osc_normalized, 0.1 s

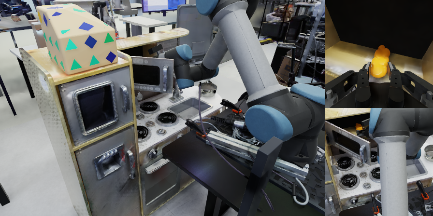R 754 106 277, 83 32 -46, 36 -93 0, 34. Camera -151 709 703, 65 -55 -52, -64 -77 0

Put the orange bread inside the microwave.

[0.003, 0.001, -0.002, 0.000, 0.000, 0.000, 0.99]
